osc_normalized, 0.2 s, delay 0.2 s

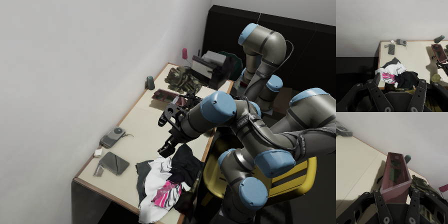R 525 -84 87, 87 -21 -45, 7 -85 53, 68. L 378 445 441, 51 0 -86, 1 -100 0, 87. Camera 208 775 1050, 28 -58 -76, -90 -43 0

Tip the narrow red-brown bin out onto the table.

[-0.004, -0.041, 0.021, -0.451, 0.014, 0.074, 0.36, 0.000, 0.000, 0.000, 0.000, 0.000, 0.000, -0.99]
